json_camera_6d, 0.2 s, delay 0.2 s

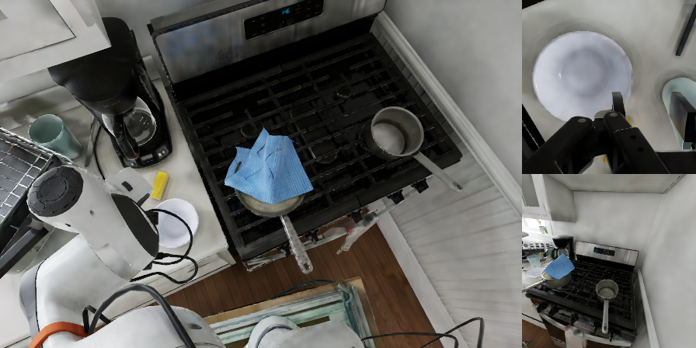R -289 121 713, -9 30 95, -99 5 -11, 41. Camera 894, 2 -35 -94
{"arm": {"position": [-0.289, 0.121, 0.713], "rotation": [0.077, 0.954, -0.289, -0.993, 0.047, -0.108], "gripper": 0.041}}

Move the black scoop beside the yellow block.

{"arm": {"position": [-0.357, 0.187, 0.771], "rotation": [-0.154, 0.920, -0.361, -0.956, -0.231, -0.181], "gripper": 0.027}}
